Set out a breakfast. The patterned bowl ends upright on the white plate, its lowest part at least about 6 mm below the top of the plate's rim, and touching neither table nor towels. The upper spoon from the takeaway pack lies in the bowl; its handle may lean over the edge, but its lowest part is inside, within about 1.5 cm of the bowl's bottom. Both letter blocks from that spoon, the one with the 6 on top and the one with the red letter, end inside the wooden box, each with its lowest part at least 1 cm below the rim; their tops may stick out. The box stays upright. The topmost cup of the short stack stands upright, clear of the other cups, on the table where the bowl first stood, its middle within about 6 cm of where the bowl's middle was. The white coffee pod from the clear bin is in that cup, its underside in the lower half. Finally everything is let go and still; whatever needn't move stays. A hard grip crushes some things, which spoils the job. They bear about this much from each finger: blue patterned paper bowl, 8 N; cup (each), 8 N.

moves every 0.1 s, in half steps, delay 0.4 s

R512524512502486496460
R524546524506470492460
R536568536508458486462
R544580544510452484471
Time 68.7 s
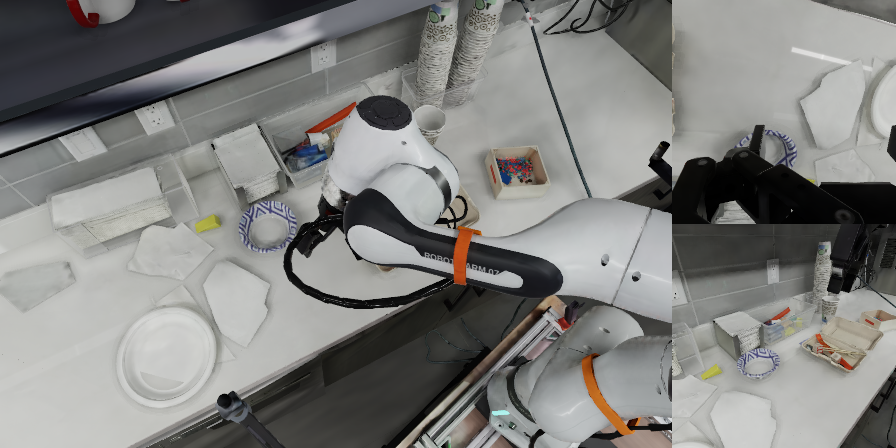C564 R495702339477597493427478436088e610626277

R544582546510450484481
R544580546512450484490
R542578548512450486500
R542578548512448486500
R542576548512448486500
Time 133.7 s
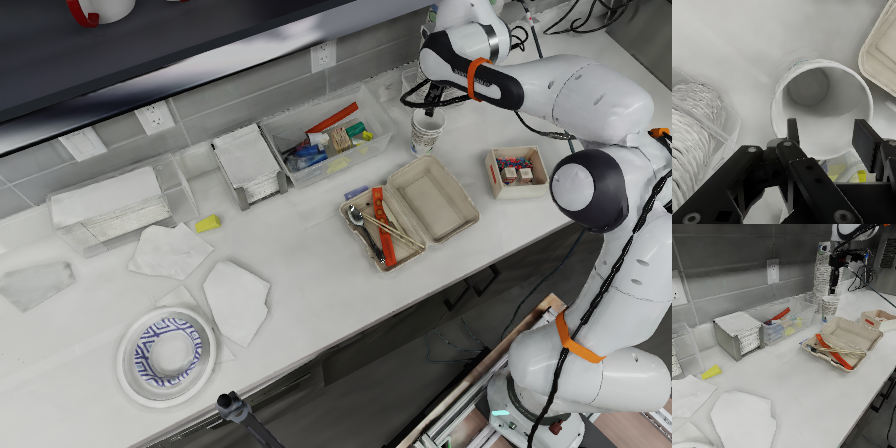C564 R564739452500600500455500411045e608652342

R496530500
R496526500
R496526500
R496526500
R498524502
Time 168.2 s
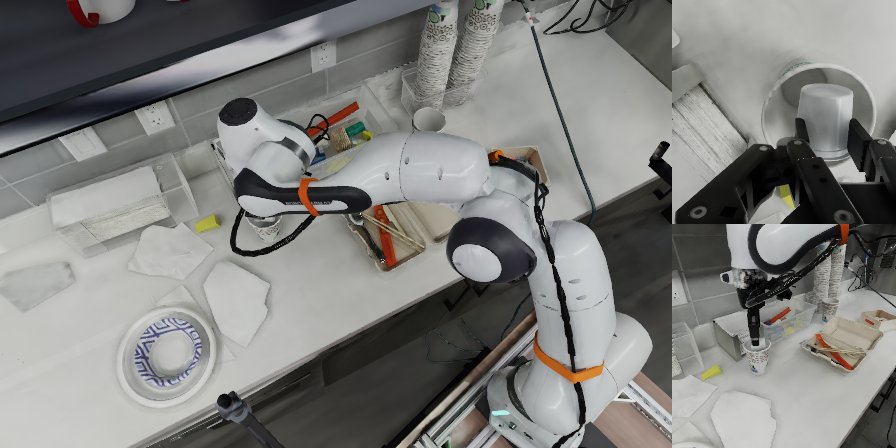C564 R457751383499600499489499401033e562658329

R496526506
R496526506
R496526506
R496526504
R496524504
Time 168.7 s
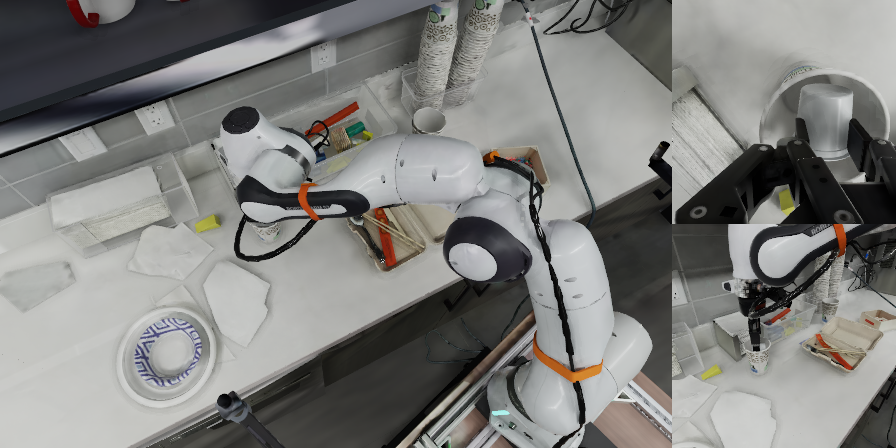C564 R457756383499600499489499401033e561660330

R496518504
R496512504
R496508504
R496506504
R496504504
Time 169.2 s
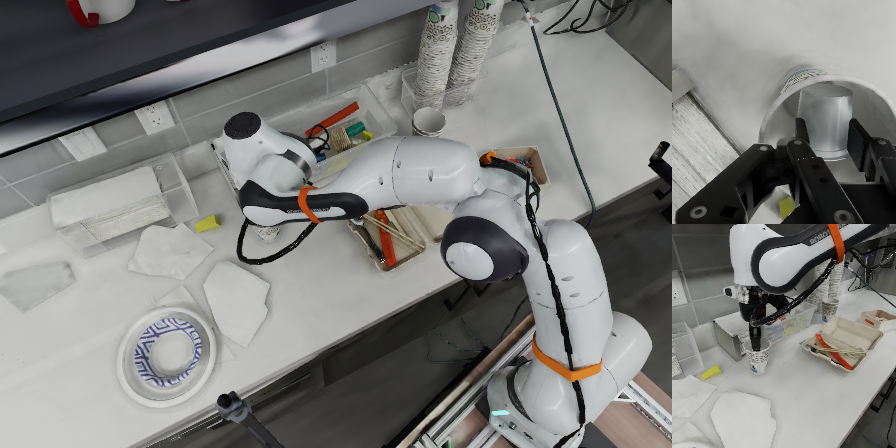C564 R457760383499600499490499401033e561661330

R496504504
R496502504
R496500504
R496498504
R496498502
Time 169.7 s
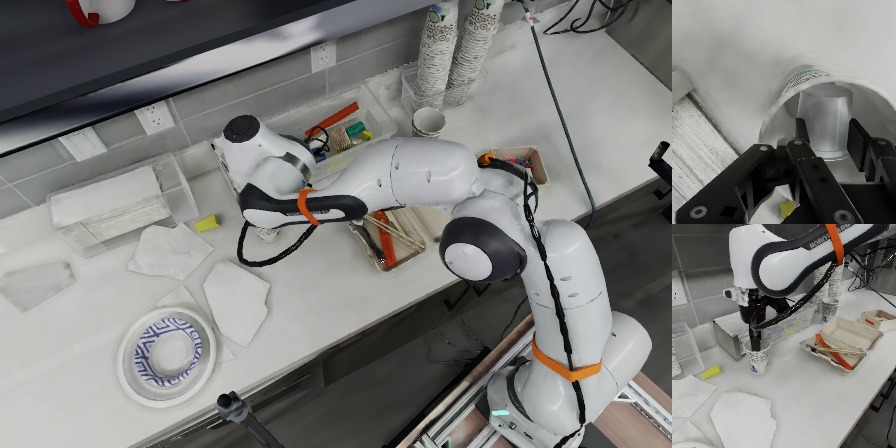C564 R457761383500600501489501401033e561661330

hold
hold
hold
R500500500498500498514
R502500500498500498512
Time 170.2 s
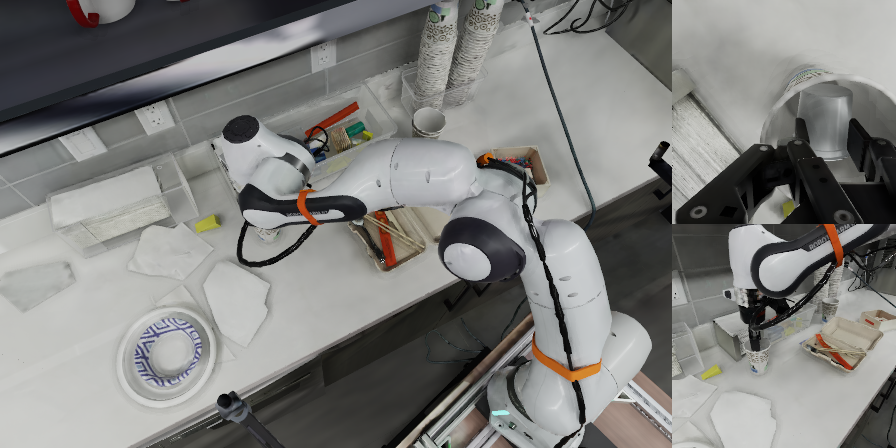C564 R457761383499600501489501401033e560662330

R502500498498500498512
R504498498498500498506
R504498498
R504498498
hold
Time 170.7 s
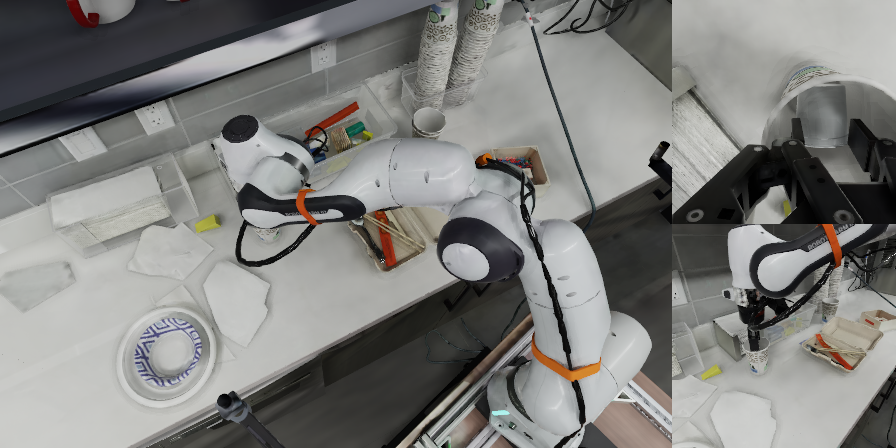C564 R456761384499600501488501401042e560662330

hold
hold
hold
hold
R500454498
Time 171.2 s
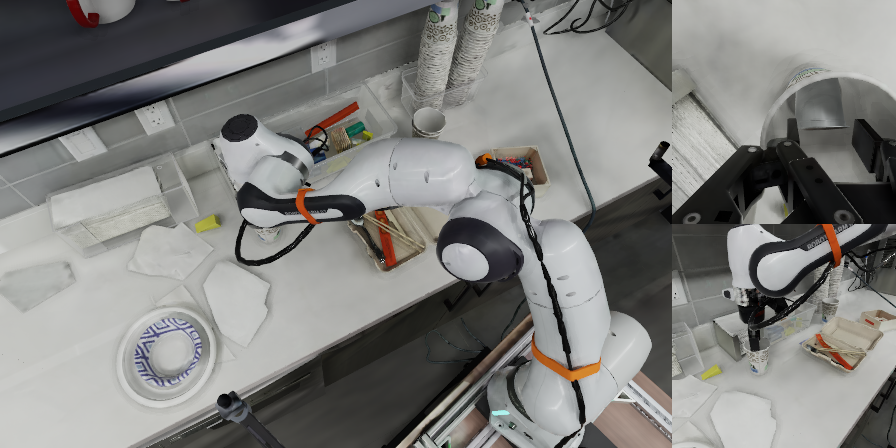C564 R457761384500600501488501401045e560662330

R500406498
R528392496500510500472
R556394490500520502472
R586430486498530502475
R612466481498536500484
R620492481498536498493
R622504479500538500500
R620506479502540500500
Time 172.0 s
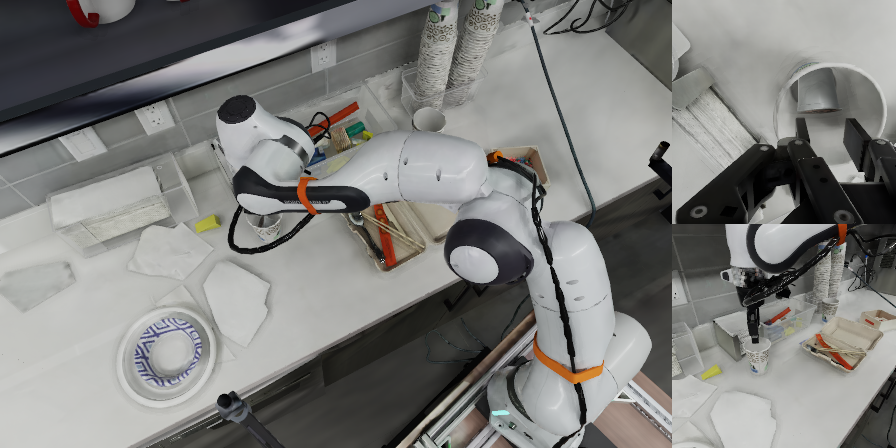C564 R459748385500600501483501401028e563658328

R616504477504538502500
R618506477504540502500
R618508475504540502500
R614512477504538502500
R610520477504538502500
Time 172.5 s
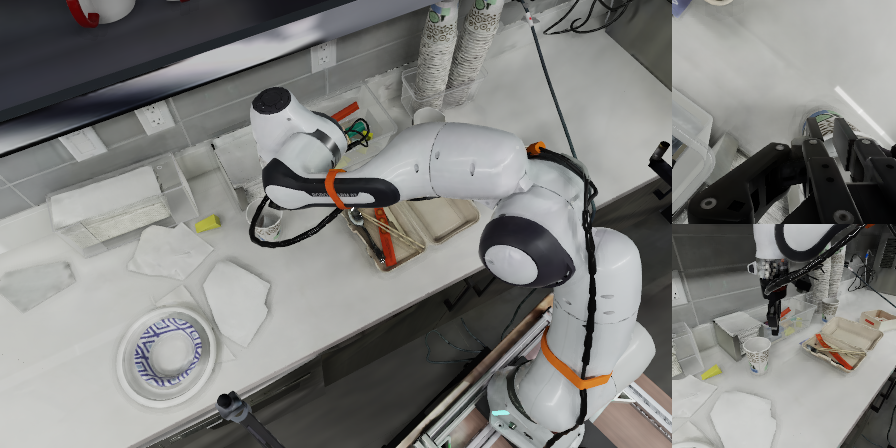C564 R476746384501600499462500408016e573646323

R608528477504540504500
R602532477504538504500
R602536477504540504500
R600538479504540504500
R594536479504536504500
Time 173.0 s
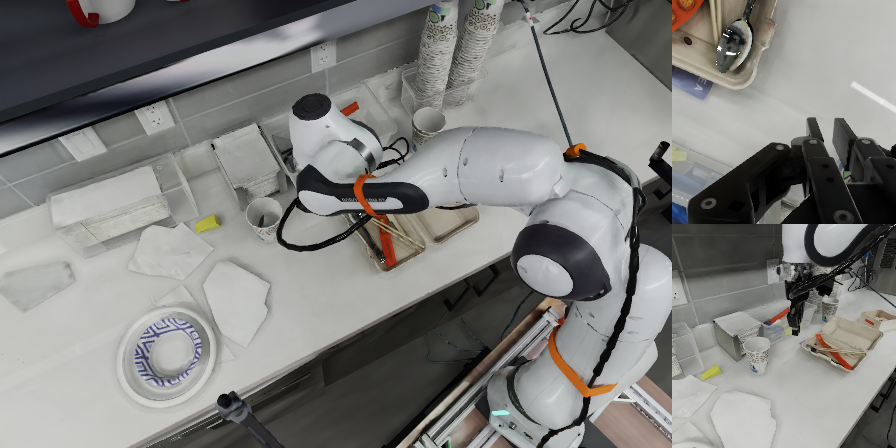C564 R494749383502600499442501419016e581638317

R574526482504528502500
R564520482504524502500
R554514482504522504500
R550514484504520504500
R546512486502518504500
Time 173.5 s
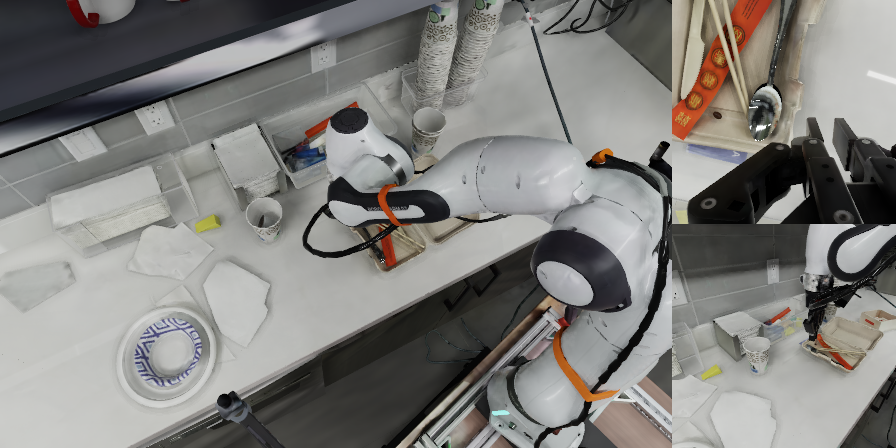C564 R510756382502600499425501434016e586634312

R540510488502516504500
R534508488504514504500
R532506488504512504500
R530506488504512502500
R530504488504512502500
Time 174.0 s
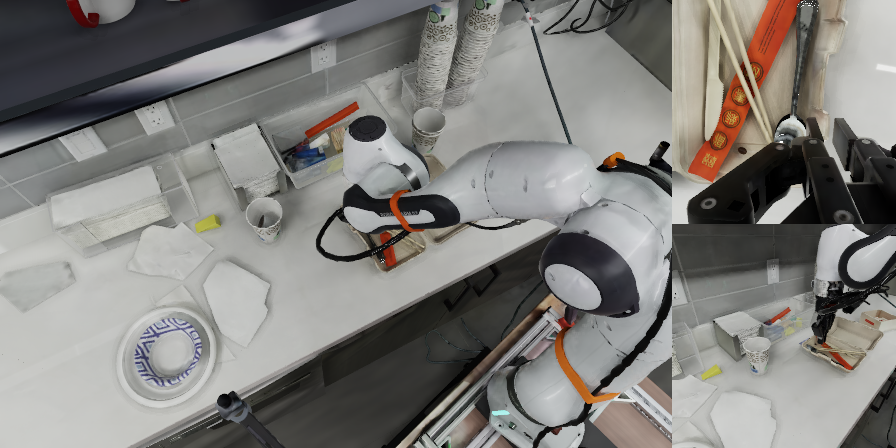C564 R517760381502600499418501442016e588633310

R528504490504510504500
R524500490504508504500
R520498490504506504500
R514496490502504504500
R512496490
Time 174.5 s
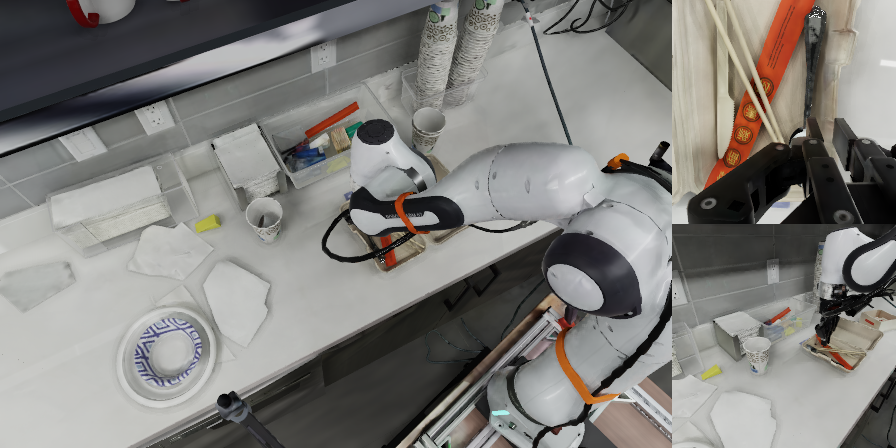C564 R521762381502600499415501447016e589633309

R512496490
R512496490
R512496492
R508496492
R502498494
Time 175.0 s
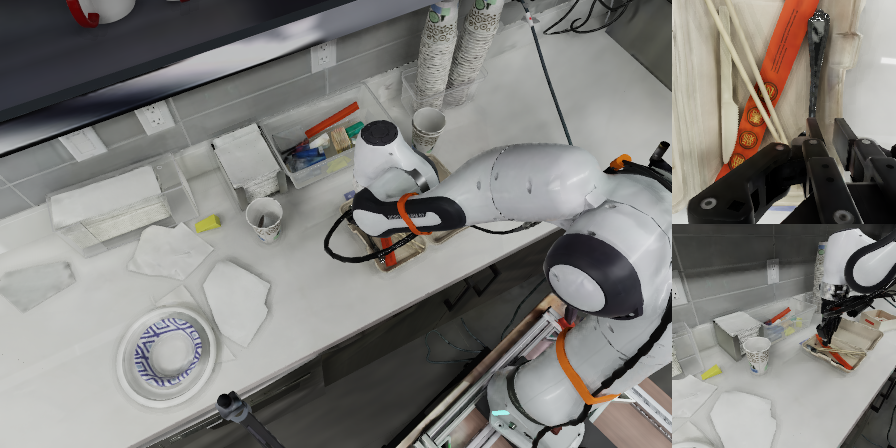C564 R522762381502600499414501449016e590632309

R498500496
R496500498
R496502502
R498502502
R498502504
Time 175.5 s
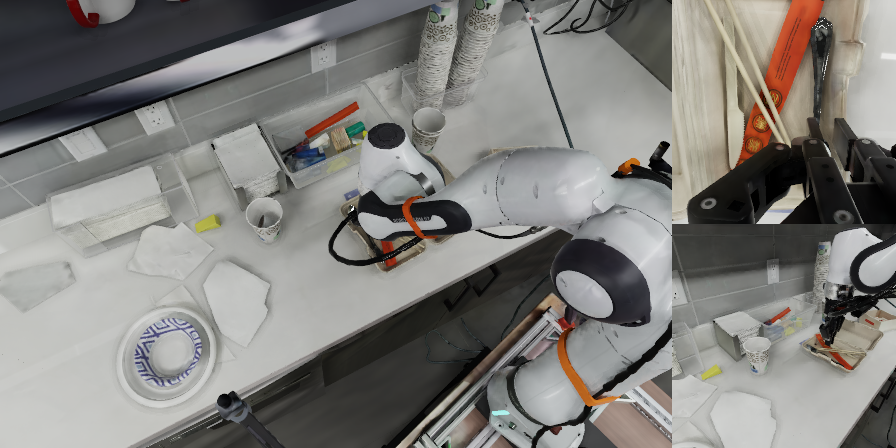C564 R524762380501600500413501450016e591631307

R498502502
R498502502
R496502502
R496502502
R496502502
R496524504
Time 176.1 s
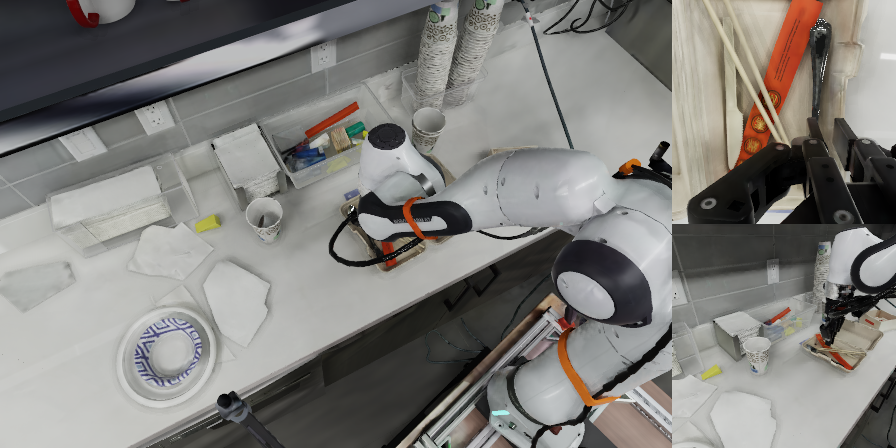C564 R524762379500600500414500450016e591631307

R494542504500502500500
R494548504
R496552504
R500548504
R502540506
R504530506504502496500
R506526508504502494500
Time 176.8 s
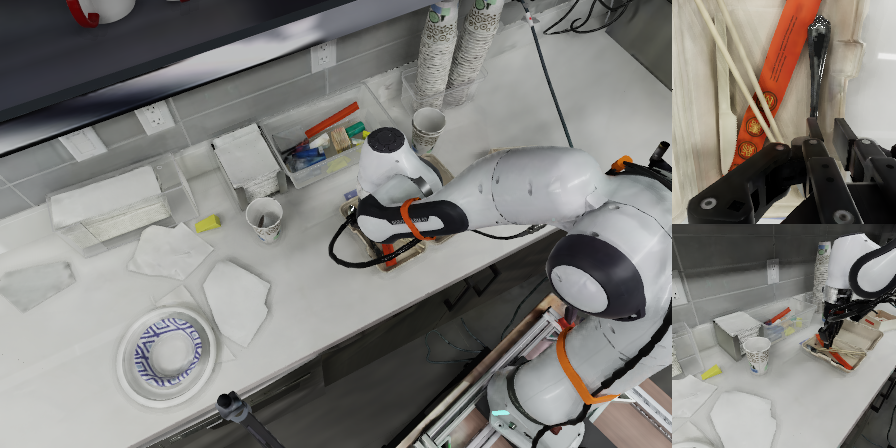C564 R523766379499600499414499449016e590632309

R506524508504504494500
R506520508504504496500
R506522508504504496500
R506522508504502496500
R508522508504502496500
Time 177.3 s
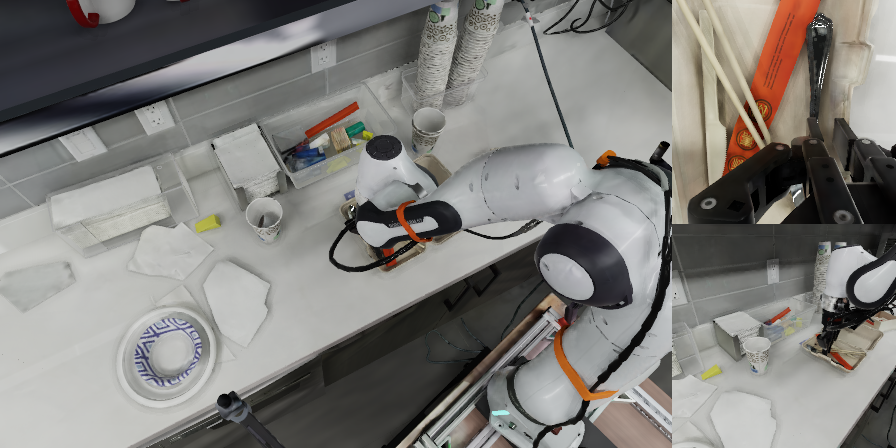C564 R522772379499600498414498449016e588634313

R508518506504502496500
R508512506504502494500
R508508506504502494500
R508508506504502494500
R506508504504504496500
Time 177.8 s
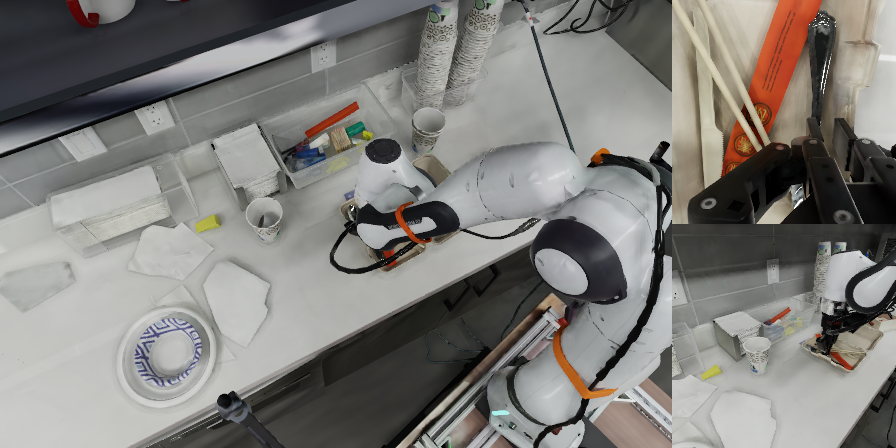C564 R522775379498600498414498449016e587635315

R504506504
R502504502
hold
hold
R500498500500500500484
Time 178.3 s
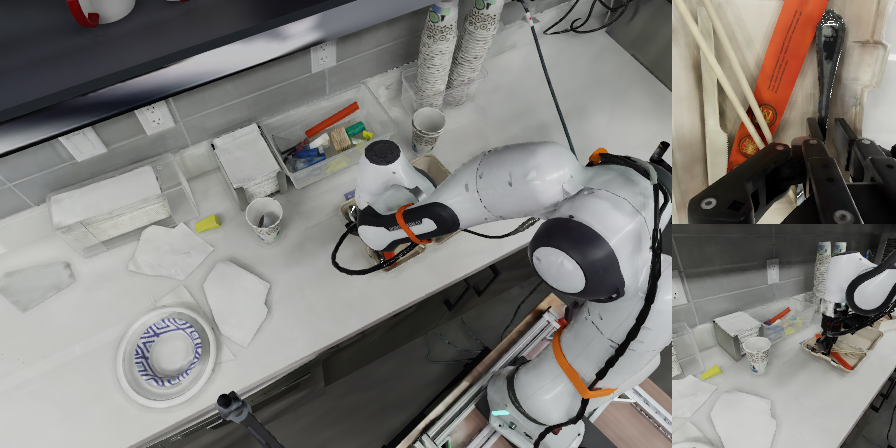C564 R523776380500600500413500450016e587636315

R500498500500500500484
R500498500500500500487
R500498500500498500494
R500498500500500500494
R500498500500500500494
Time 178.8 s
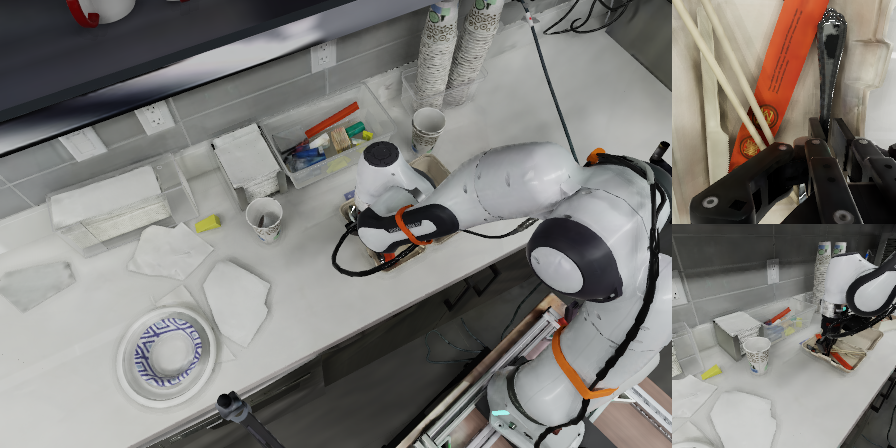C564 R523776380501600500413501451010e587636315

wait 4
R500492500
R500484500
R498478498
R494472494
R494474494
R496480492
R500486490
R502490490
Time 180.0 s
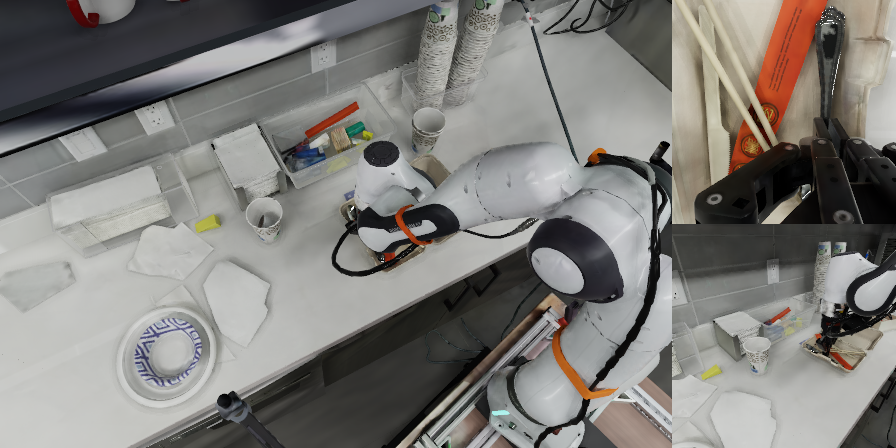C564 R523775380500600501413501451007e587636315

R502492490
R500492492
R498492494
R496496496
R496498498
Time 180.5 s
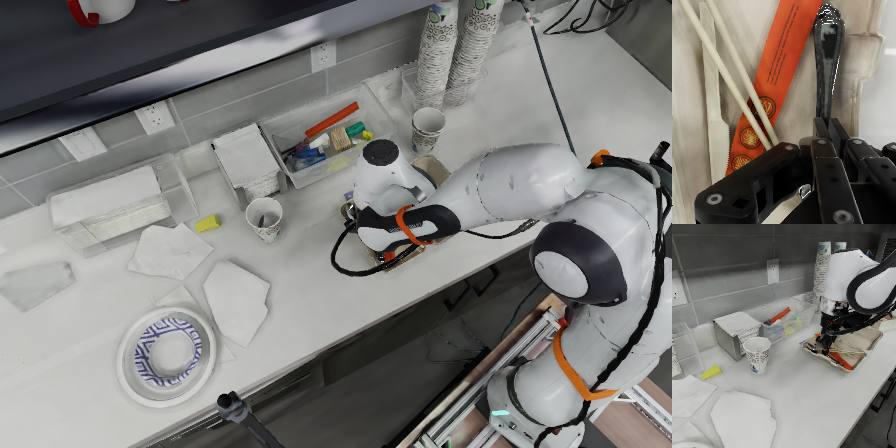C564 R522773380500600502413501450007e587635314

hold
hold
hold
hold
R498472500
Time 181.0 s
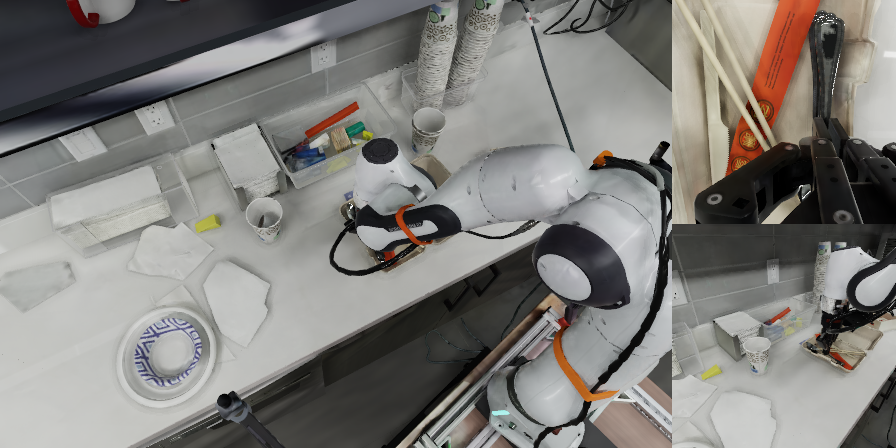C564 R522772379501600501413501451007e588634313

R496442498
R480400486494506500494
R468370474488512500494
R444366454484516502494
R424378440482520502494
R418422436484520502494
R418462438486520500494
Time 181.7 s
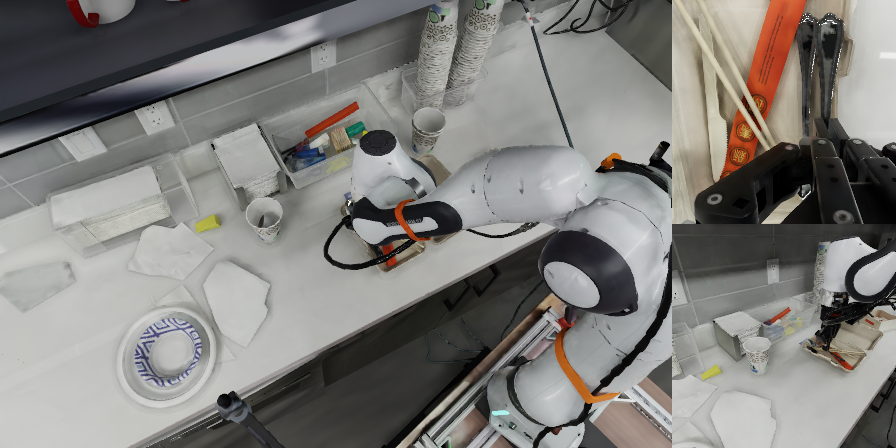C564 R520764378501600498412500453007e589633310

R422492444488518500494
R440508462490516500494
R438514466490514500494
R432516464488516500494
R422514458486516500494
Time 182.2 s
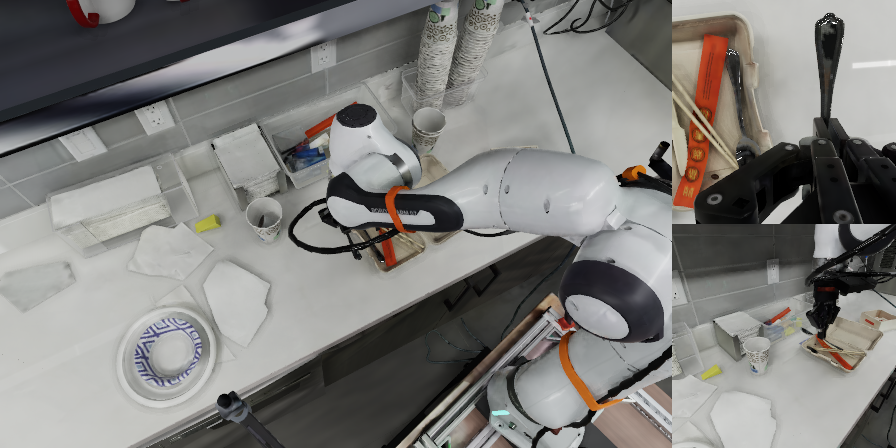C564 R506745366498599488407494463007e590630302

R434514466488514498494
R430512464490514498494
R428514462488516500494
R420514456488518500494
R434514466490514500494
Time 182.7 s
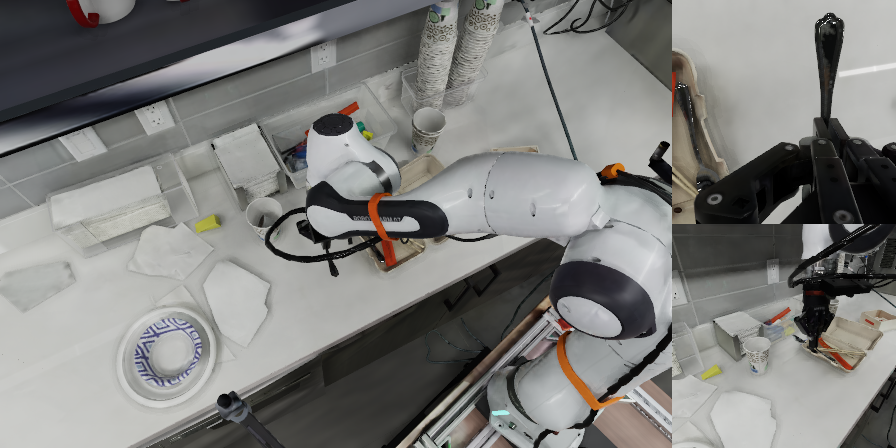C564 R495744356497598481405491472007e586632304

R432514466490514498494
R428514464488516500494
R418514458486516500494
R432514466490514500494
R430516464490514498494
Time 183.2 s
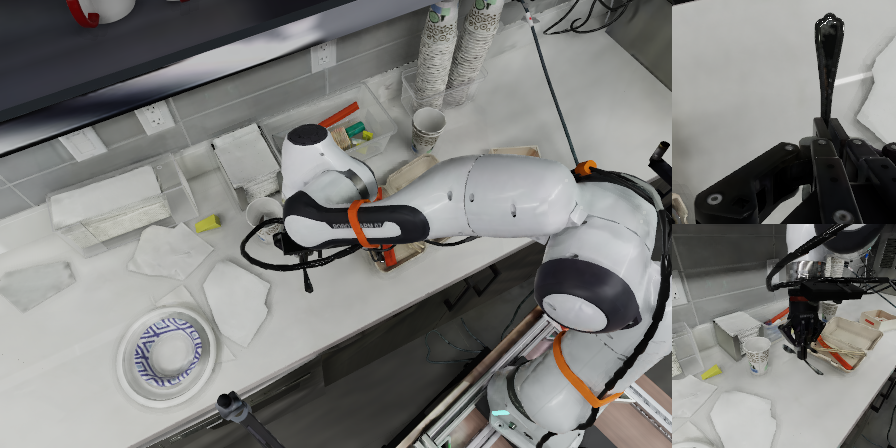C564 R483745347495597475403489479007e582634307

R426516462488516498494
R418514456486518498494
R432516466488514498494
R430516466488514498494
R426518464488516500494
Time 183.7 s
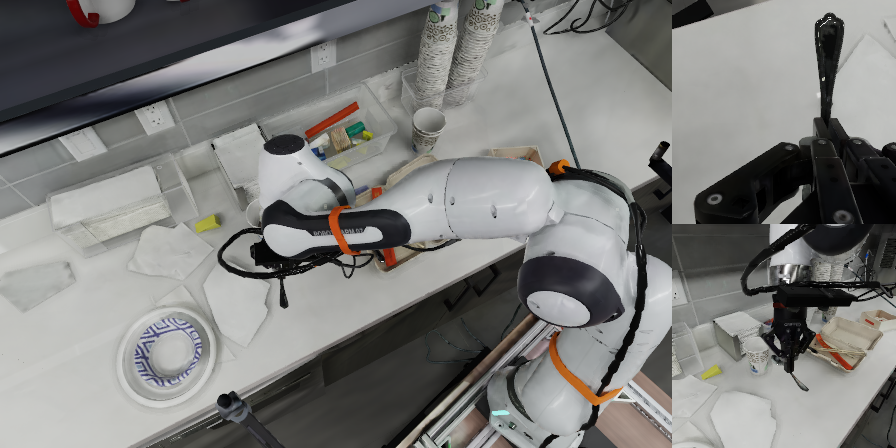C564 R471745338492595470402488487007e576637309

R418516456488518500494
R430518466490516500494
R426518464490516500494
R420520464490516500494
R412520460488518500494
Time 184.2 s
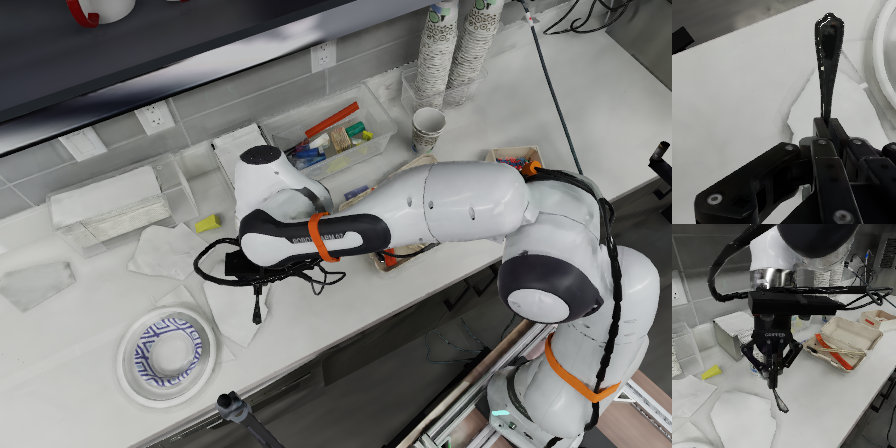C564 R459745329489593464401487496007e571641311

R424522468490516500494
R422524468490516500494
R418524466490518500494
R408522461490520502494
R420524468492518502494
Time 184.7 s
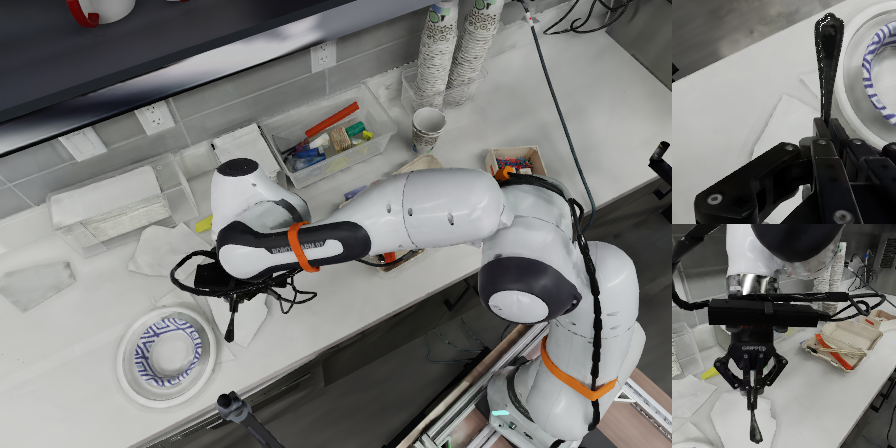C564 R447744319487590458401487504007e564645312

R420530466494516502494
R418536464494514500494
R414540462494514500494
R422540470496512500494
R428544476498510500494
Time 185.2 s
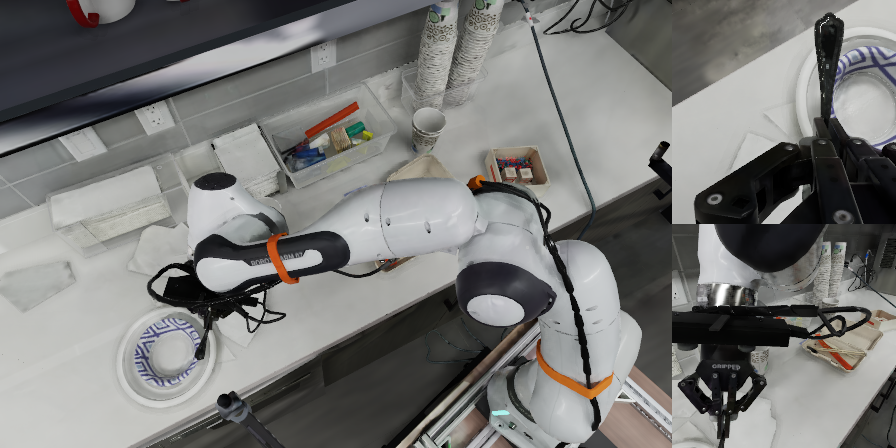C564 R435744310483587454402487512007e557651313

R436544484500508500494
R444544490502508500494
R450544496504506500494
R458544500506506500494
R462542506508506498494
